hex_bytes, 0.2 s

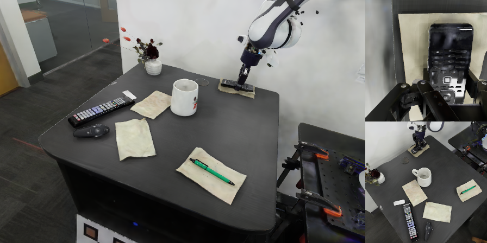R 287 461 841, -12 99 3, -30 0 -96, 49. Camera 481, 5 63 77, 100 -9 0

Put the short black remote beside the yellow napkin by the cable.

8027FB7FC800800800E31
